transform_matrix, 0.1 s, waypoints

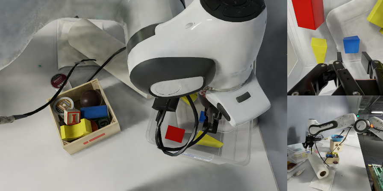R 838 -21 52, 19 -2 -98, 39 92 6, 39. Camera 659 -220 570, 4 46 -89, 100 -8 0
matrix: -0.901 0.389 0.194 0.838 0.393 0.919 -0.017 -0.021 -0.185 0.061 -0.981 0.052; gripper: 0.039

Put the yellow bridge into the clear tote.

matrix: -0.900 0.389 0.195 0.837 0.393 0.919 -0.023 -0.022 -0.188 0.056 -0.981 0.072; gripper: 0.038
